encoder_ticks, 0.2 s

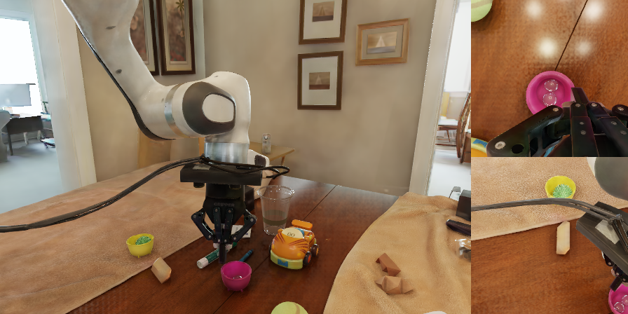R joints 8 23 -9 -121 -10 131 -34, 520 -46 63, -21 -17 -96, -65 76 0, 0. Camera 189 -459 404, 64 72 -26, 75 -66 0
2136,2311,1945,670,1936,3543,1666,0

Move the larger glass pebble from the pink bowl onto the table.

2130,2336,1943,713,1946,3520,1677,20
